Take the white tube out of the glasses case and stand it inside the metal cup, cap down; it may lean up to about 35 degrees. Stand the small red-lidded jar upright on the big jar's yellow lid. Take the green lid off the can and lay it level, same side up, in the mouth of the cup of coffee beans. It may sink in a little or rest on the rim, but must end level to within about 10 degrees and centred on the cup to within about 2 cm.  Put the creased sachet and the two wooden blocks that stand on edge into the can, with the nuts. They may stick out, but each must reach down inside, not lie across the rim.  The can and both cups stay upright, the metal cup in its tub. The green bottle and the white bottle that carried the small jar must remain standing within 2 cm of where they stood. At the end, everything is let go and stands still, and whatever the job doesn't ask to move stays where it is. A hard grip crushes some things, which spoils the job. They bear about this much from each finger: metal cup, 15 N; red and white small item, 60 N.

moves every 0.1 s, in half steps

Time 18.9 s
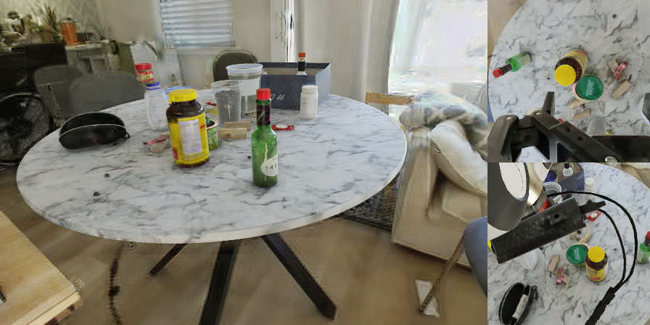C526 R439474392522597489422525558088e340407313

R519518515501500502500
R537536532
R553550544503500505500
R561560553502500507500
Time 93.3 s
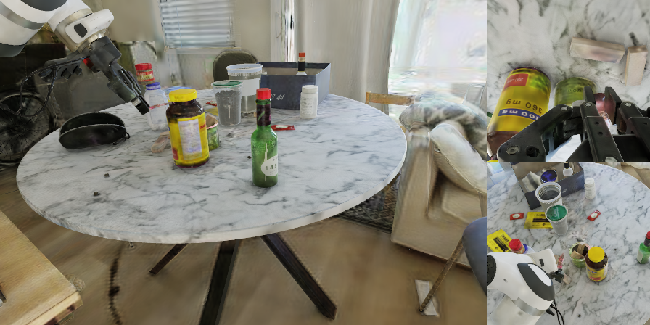C526 R442546415545589504486503599018e351410366

R508424518496502581490e637448351
R532438527494502581490e645480401
R554440541495500577490e660500432
R554452547499498560490
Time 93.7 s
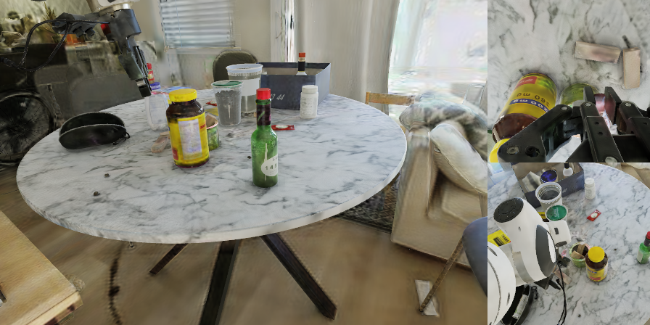C526 R445537415514599498488503599018e367405349

R571468547502500550490
R577478547501502544490
R581476546501504537490e667550469
R588476545499504529490e654556471
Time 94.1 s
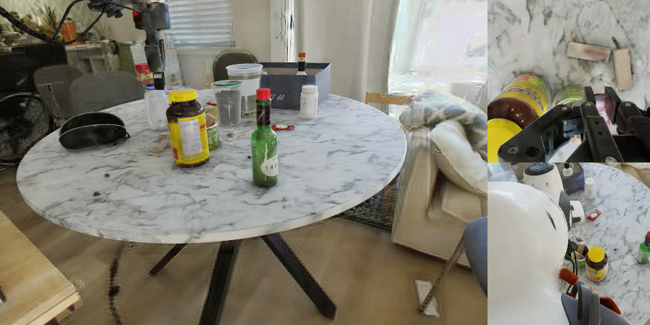C526 R452535418492600498486501599018e385408346

R588478537499504520490
R583480532498506514490
R572480527498508508490
R565480521497508503490
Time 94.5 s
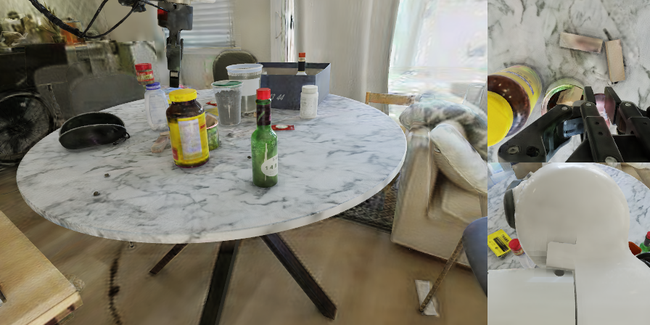C526 R459535422482598499486498599018e399414343

R558478515496508501490
R555478512494508500490
R553478510492506498490
R555478510492506498490
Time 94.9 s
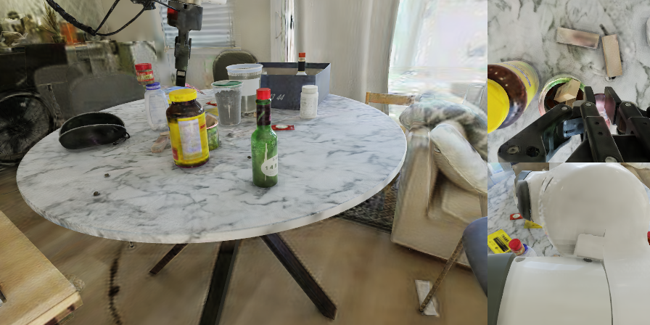C526 R463534423478597500486497599018e404417342

R553480510493506496490
R547480508493506496490
R542482507491506494490
R538480506492506492490
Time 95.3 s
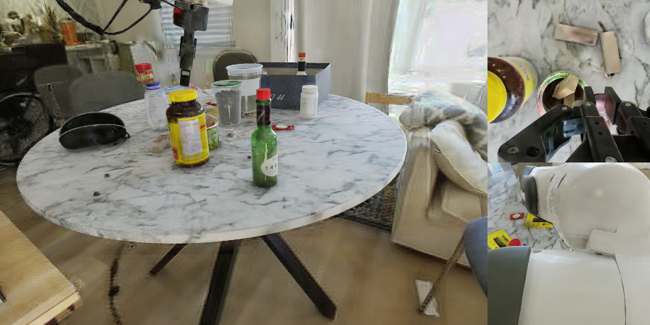C526 R464534423476597500486496599018e407419342

R534480503492506492490
R534478503492506492490
R535478501492508492490
R530480504494506492490
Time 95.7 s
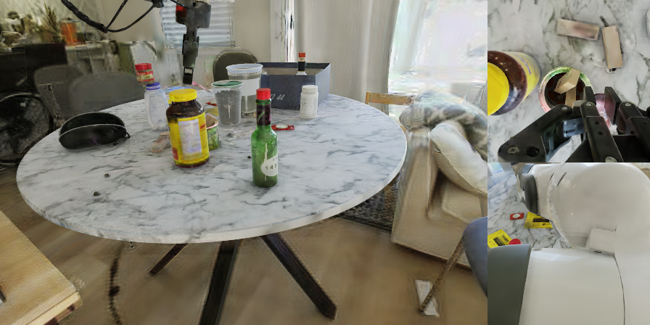C526 R467533424478597498487499599017e408420343

R520488503495506495490
R510494502
hold
hold
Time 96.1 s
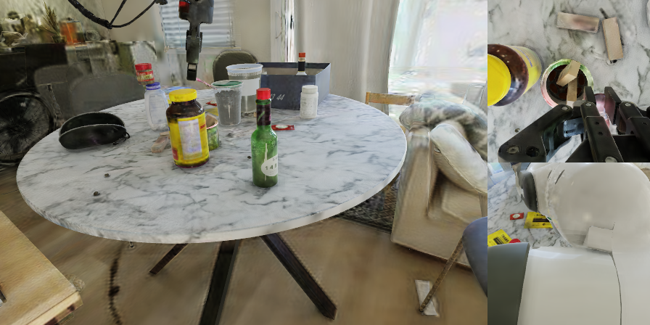C526 R469532424480598497489501599017e408420344

hold
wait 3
R492498490493508511490
R488496481485516519490
R487496480480524528490
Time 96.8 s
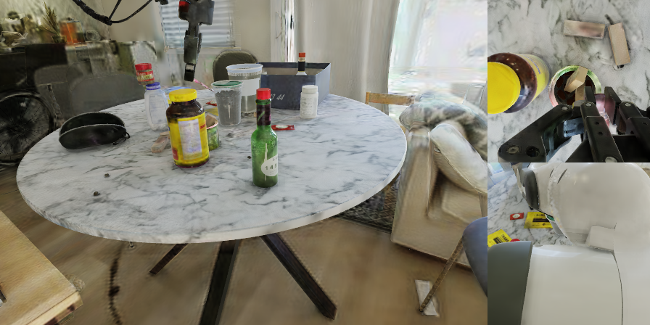C526 R468532422476597494492505600017e409421344

R487496484481528532490
R485498492484530537490
R484498498485530542490
R485496502489530545490
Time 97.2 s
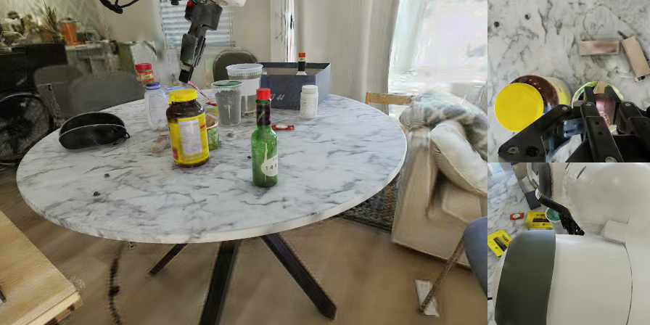C526 R466531416458590485505519598017e416427346

R488496507491530545490
R490496514494530548490
R492494516496530548490
R495494521500530549490
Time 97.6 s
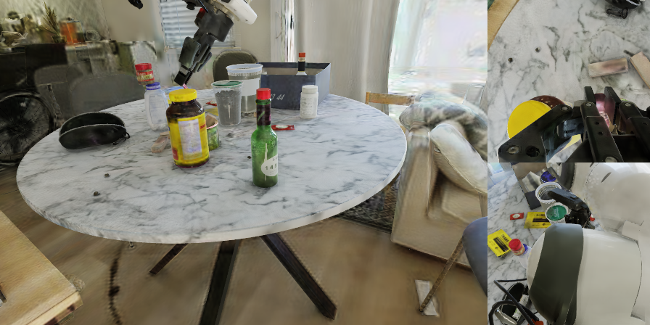C526 R464532413441579485512527595017e423436348

R498494524504530550490
R506502526505522536490
R512512526507514522490
R511512528507510512490e524548502
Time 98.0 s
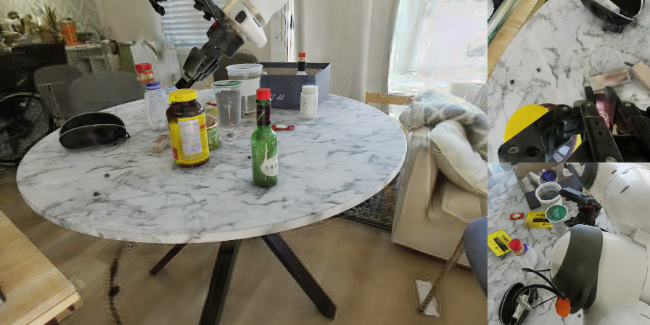C526 R464535413425566491516532593017e430449349

R507504529507506506490e514532502
R509502523507504504490
R510506517506504501490
R515518512
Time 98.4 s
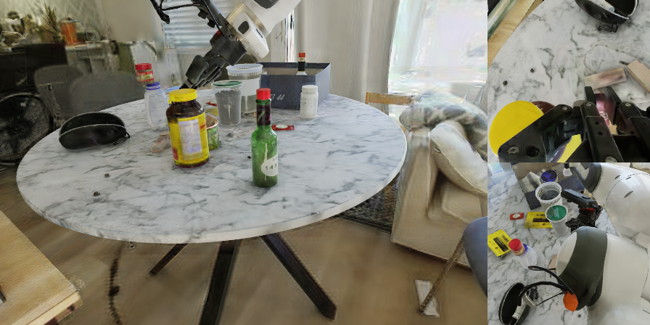C526 R464538414424564492517531593017e432452349

R518530511
R520536511
R521536514506502500490
R521530514507502498490
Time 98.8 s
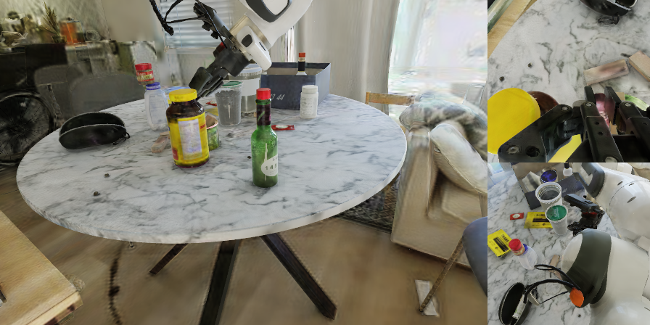C526 R465543413423563492517532593017e434457349

R521518516507500498490
R521512516507500496490
R519510515507500496490
R519510515507500496490
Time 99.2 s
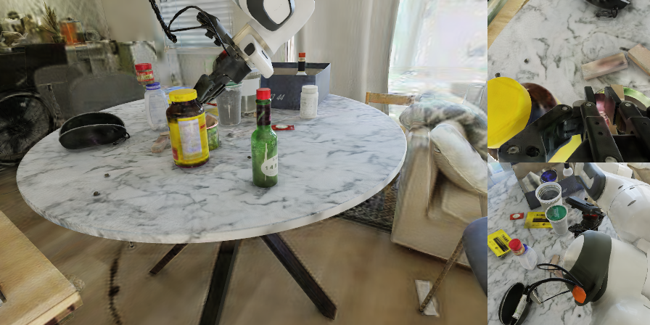C526 R466547413422563493518533593017e435460350

R519512513507500496490
R519514513507500496490
R519512513507500496490
R517506515509498496490
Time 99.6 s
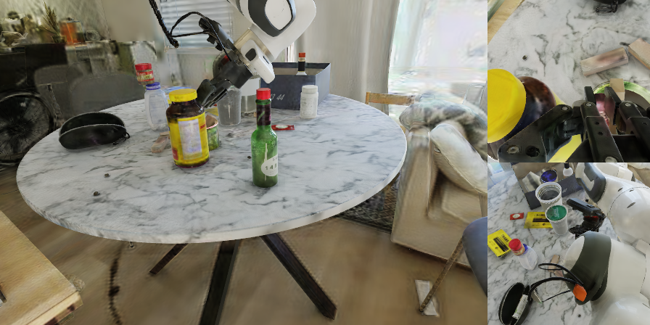C526 R467550413422563492518533593017e435462351

R516500517509498496490
R514496516509498496490
R515494514509498496490
R514492512509498496490
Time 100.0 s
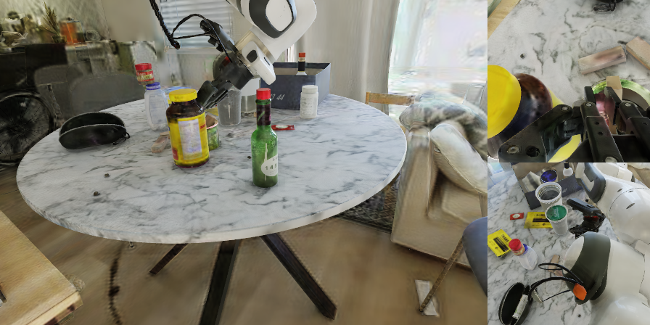C526 R468550414423563493518532593017e435463351

R512494511507498496490
R508496508505500497490
R502498507
R501498504
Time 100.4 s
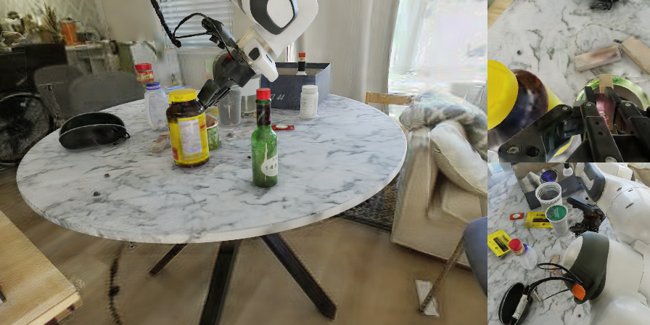C526 R469550415424564494517530594017e435463352

hold
hold
hold
R498498500500500500516
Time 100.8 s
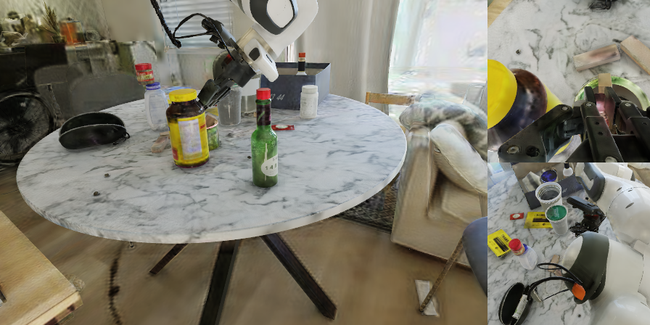C526 R469550415424565494518530594017e435463352

R498496500500500500516
R500486500500500500516
R504476501500500500508
R508456500
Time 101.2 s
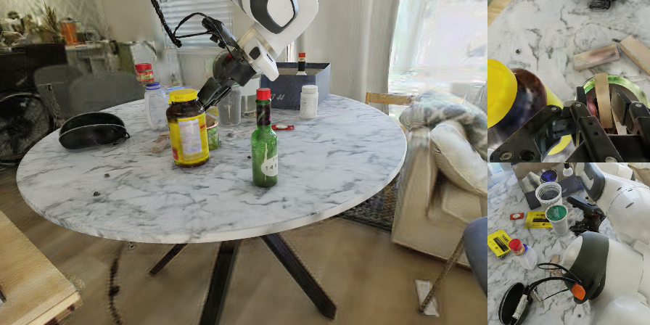C526 R470549415424565494518529594033e435462352

R512440501
R503408511498502493500
R494386523496504483500
R465380541495506470500
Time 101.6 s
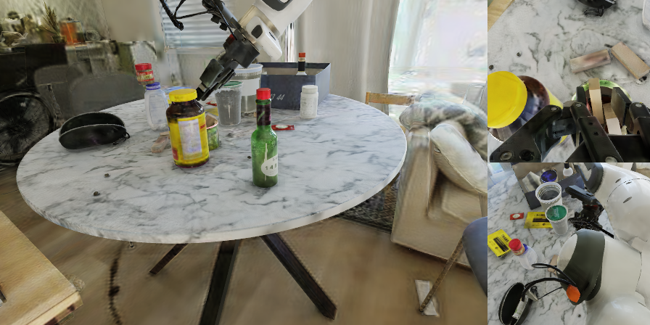C526 R472539418428569496520526594033e433457352

R439386553492508459500
R417410549491508454500e411328452
R406432538489508456500e402340454
R414462513489508464500
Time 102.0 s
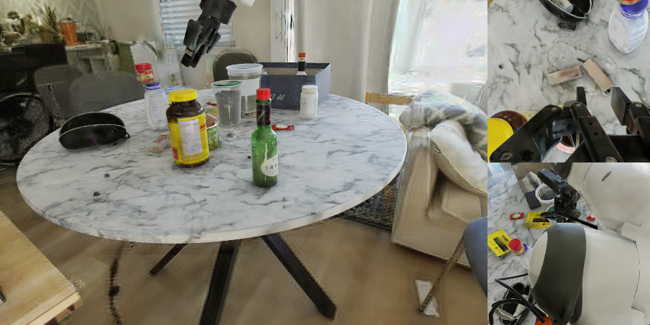C526 R465523432444583499529520594033e423437350

R420480504489506462500
R423486509490506458500
R433490505491506465500
R427488510492504461500
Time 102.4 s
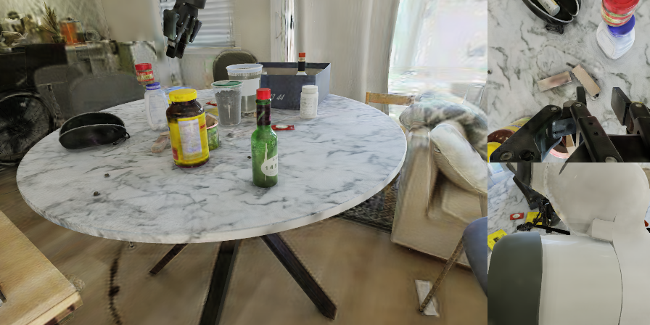C526 R456519439460591500533515593033e412424348

R426486514492504459500
R434492508493504463500
R429492511493502461500
R431496513493502461500
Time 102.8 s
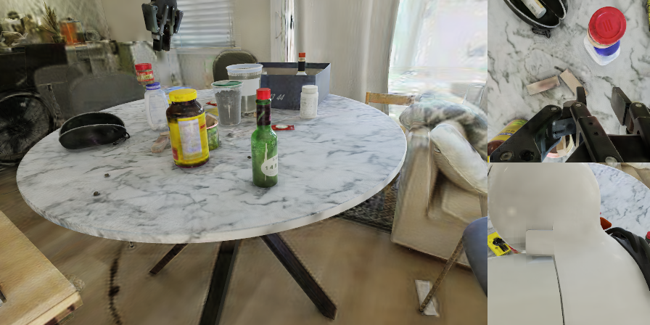C526 R447516446476597501536508593033e399415349

R432498516495502462500e407452499
R437502513494502467500e425464501
R449508507494502474500
R463512501493502480500
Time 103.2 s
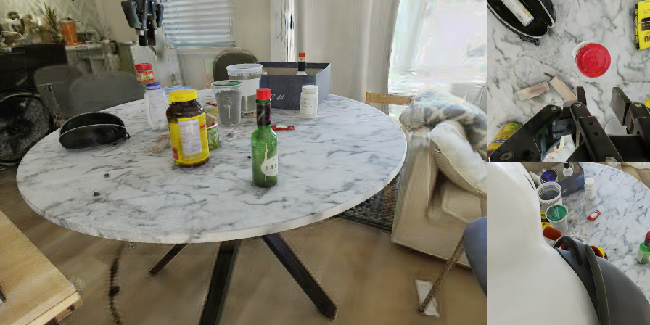C526 R438513452489599502536502593033e390411350

R474516497494502484500
R480516497495502486500
R480516497495502488500
R481516495495502488500
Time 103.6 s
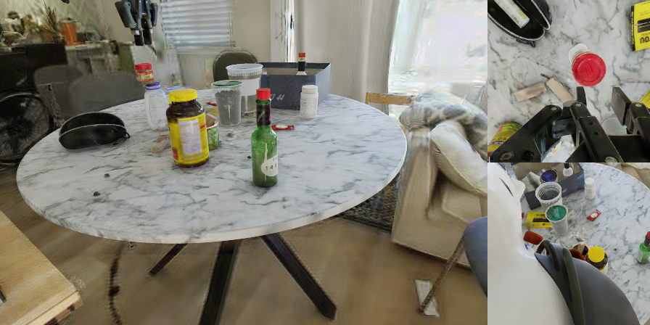C526 R435513454494600502536500593033e386410351

R481516495494502490500
R481516495494502490500
R482516497494502490500
R485516494494502490500
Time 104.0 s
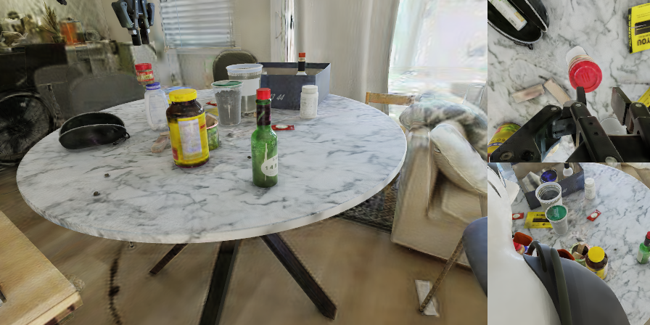C526 R432513456497600502536500593033e385409351

R490516489496502493500
R493516486495502495500
R496516484495502495500
R496516484495502495500
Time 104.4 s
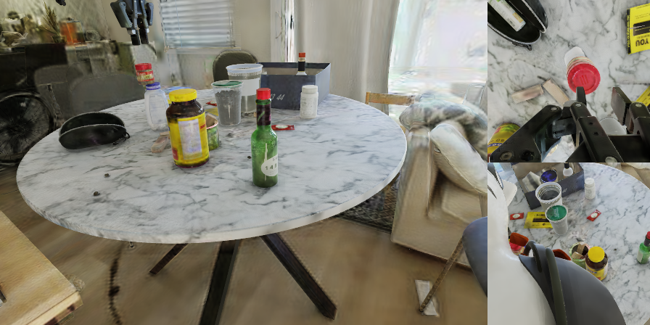C526 R432513456498600502536499593033e385409352

R496518484495502495500
R496514484495502497500
R497510489
R500504492
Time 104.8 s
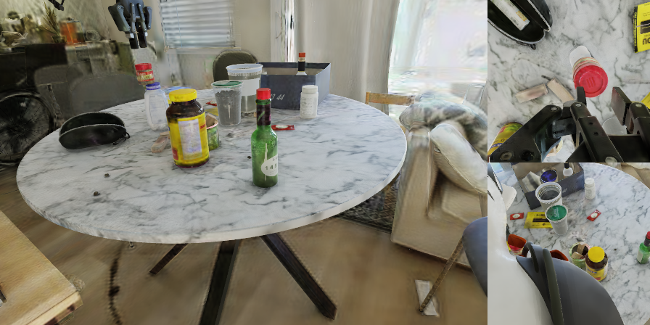C526 R431515455500600499537501593033e384409352

R503500497
hold
hold
hold
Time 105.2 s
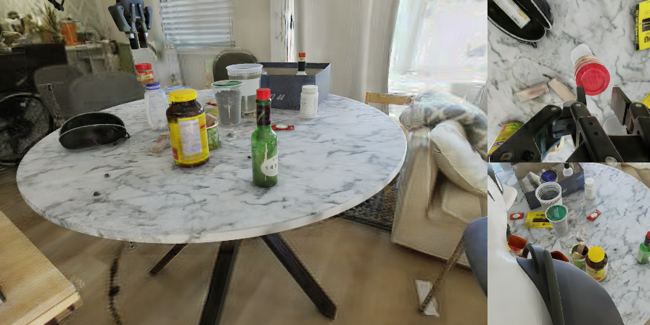C526 R431515454500600499537501593033e384409351

hold
hold
R500504502500498500535
R500508502500498500535
R499532504502500500533
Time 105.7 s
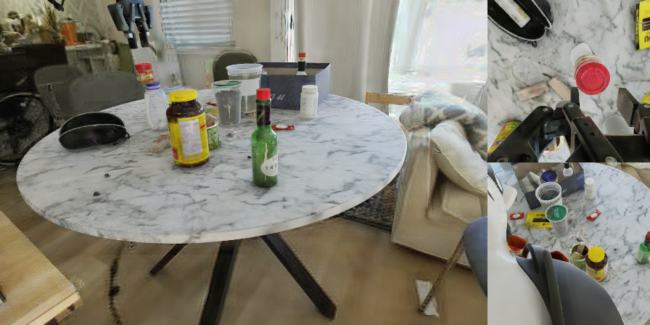C526 R432515454501600499537501593049e384409351

R497552505502500500524
R495552505501500502514
R494558507501500504505
R496556509
